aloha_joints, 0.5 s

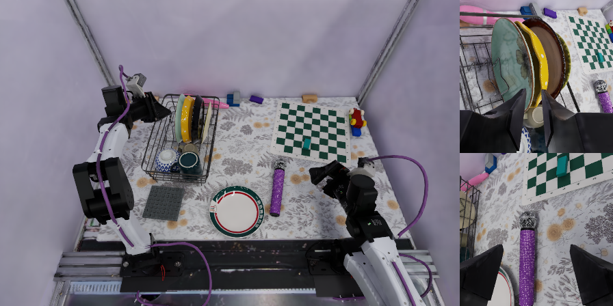R joints 6 26 20 -15 2 40, 247 -260 158, 94 7 -34, -16 -79 -59, 86. L joints 12 100 79 -8 47 -8, 478 281 231, 74 -59 -32, -42 -78 46, 19. Camera -185 50 917, 57 0 -82, -1 -100 0
[0.212, 1.741, 1.386, -0.142, 0.823, -0.137, 0.22, 0.110, 0.452, 0.351, -0.266, 0.036, 0.693, 1.00]

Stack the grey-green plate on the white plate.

[0.207, 1.767, 1.387, -0.139, 0.813, -0.141, 0.23, 0.110, 0.452, 0.351, -0.266, 0.036, 0.693, 1.00]
